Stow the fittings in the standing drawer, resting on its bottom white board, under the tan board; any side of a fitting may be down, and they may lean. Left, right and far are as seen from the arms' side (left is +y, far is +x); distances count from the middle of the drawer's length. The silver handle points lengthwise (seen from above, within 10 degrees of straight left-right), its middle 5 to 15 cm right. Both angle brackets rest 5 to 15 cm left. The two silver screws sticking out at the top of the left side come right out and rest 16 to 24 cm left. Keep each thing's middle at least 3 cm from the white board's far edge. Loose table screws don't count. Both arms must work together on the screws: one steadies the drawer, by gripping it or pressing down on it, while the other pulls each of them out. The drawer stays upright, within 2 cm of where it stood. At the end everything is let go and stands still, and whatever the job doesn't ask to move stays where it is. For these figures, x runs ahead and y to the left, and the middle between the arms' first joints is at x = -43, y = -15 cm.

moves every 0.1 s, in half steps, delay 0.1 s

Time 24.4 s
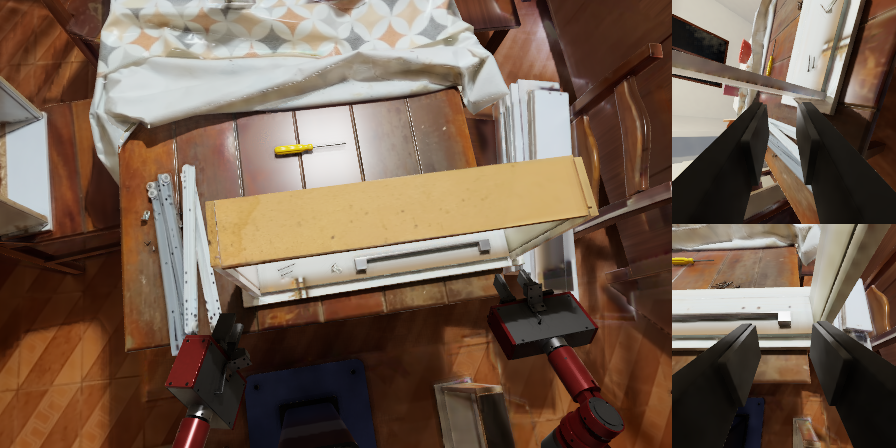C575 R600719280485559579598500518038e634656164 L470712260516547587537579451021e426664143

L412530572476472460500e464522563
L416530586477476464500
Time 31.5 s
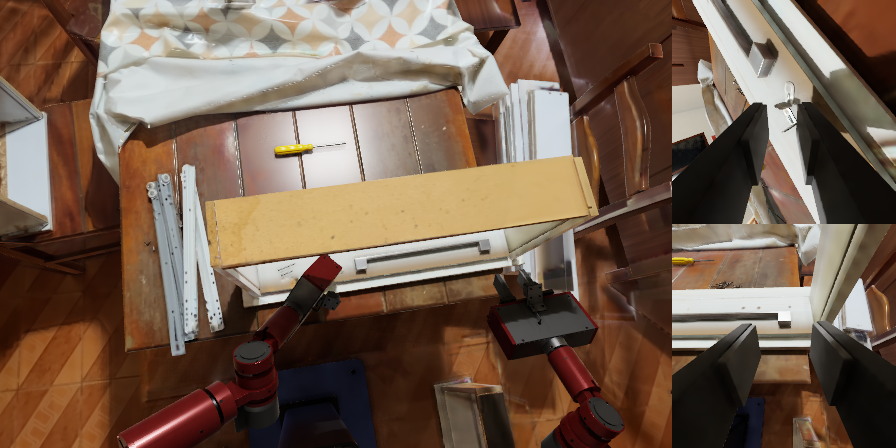C575 R600719280485559579598500518038e634656164 L515730284542571556457571444021e437657200

L445472435500484486500e447558387
L438486428498482484500e463548371
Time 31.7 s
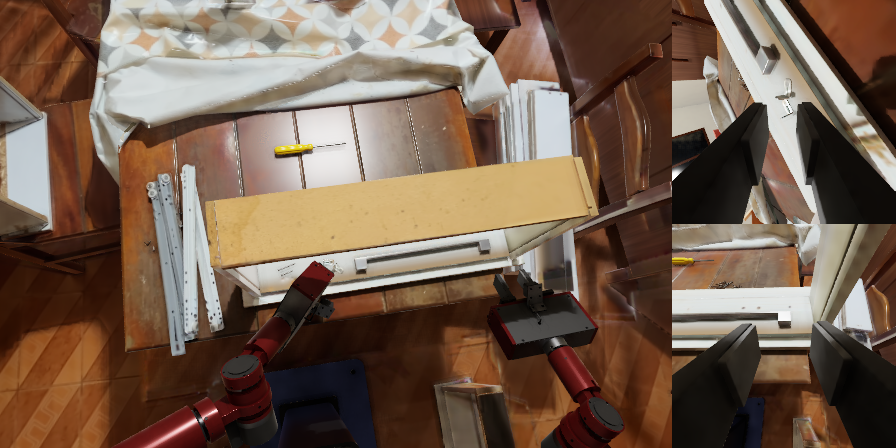C575 R600719280485559579598500518038e634656164 L510726278543568560464574443021e431663190

L442492430497478481500
L458496447498484488500
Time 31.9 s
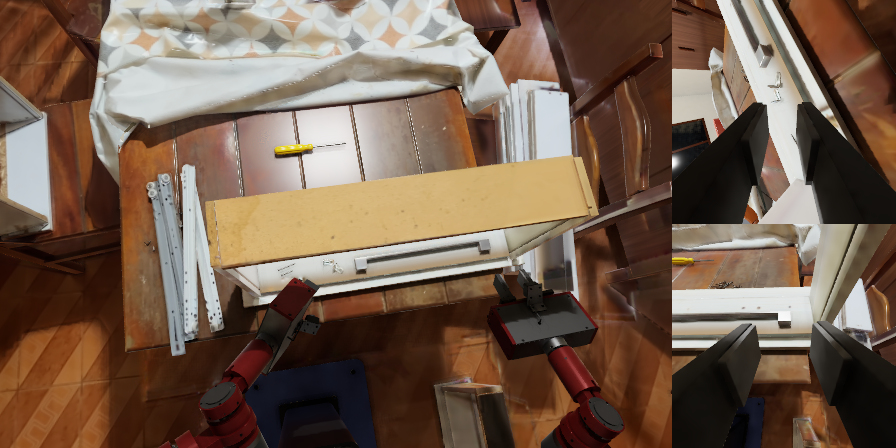C575 R600719280485559579598500518038e634656164 L504724271543565563475576440021e428666178

L473500464497492493500
L488500484
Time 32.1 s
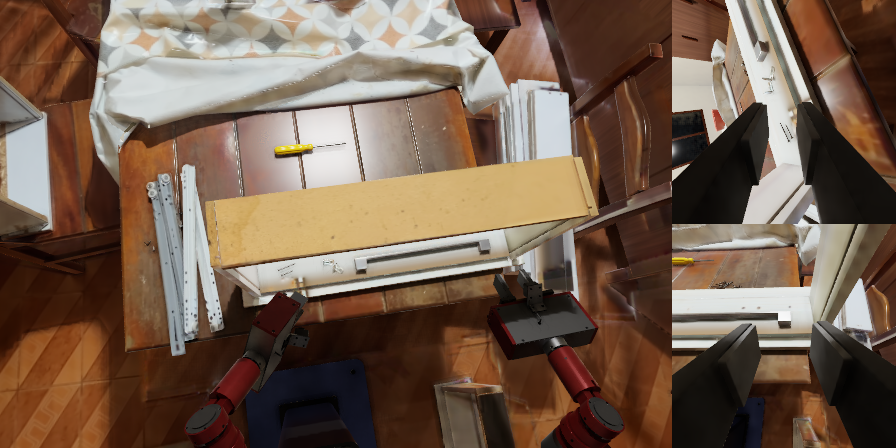C575 R600719280485559579598500518038e634656164 L501724268542564564478576438021e426667173

L497502495e508500485
Le510498489
